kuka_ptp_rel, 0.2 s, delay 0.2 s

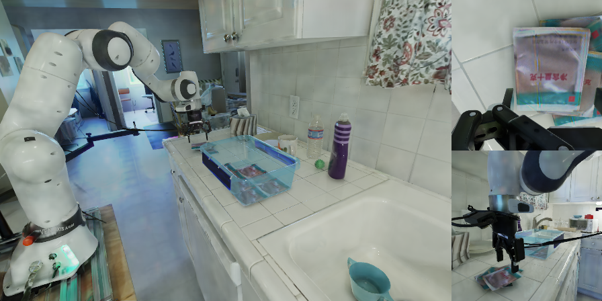R joints 20 31 11 -95 -12 124 152, 591 311 51, -1 -7 -100, 90 -43 2, 88. Camera 156 -695 438, 47 79 -38, 84 -53 -7

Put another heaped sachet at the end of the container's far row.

PTP_REL {A1 0.23, A2 0.41, A3 -0.27, A4 -0.22, A5 -0.16, A6 0.70, A7 -0.01}
GRIP(88.0)
